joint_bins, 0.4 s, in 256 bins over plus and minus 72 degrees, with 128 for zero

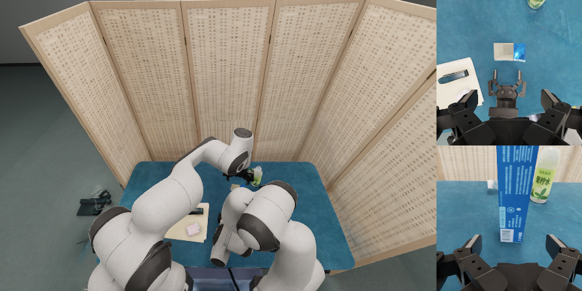R joints 31 17 21 -159 -112 110 121, 365 -59 72, 89 -22 -40, -20 -98 10, 85. L joints -7 -11 -30 -119 -6 110 -68, 395 -73 362, 0 0 -100, -20 -98 0, 85. Camera -101 -14 1144, 68 5 -73, 5 -100 -2

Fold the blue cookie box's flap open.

127 128 129 128 128 128 128 254 128 128 128 128 128 129 128 255
